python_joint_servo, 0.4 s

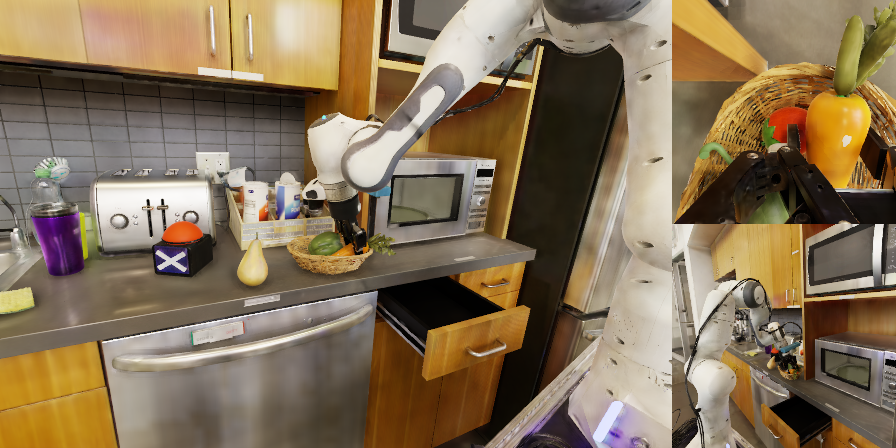R joints -2 17 18 -121 -37 128 -36, 561 78 204, 8 -37 -93, -97 20 -16, 48. Camera -36 607 500, 76 -59 -28, -60 -80 4
arm.servo_j([-0.028, 0.288, 0.309, -2.105, -0.638, 2.235, -0.637])
arm.gripper.move(0.048)

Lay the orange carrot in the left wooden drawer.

arm.servo_j([-0.028, 0.288, 0.310, -2.105, -0.638, 2.231, -0.637])
arm.gripper.move(0.043)
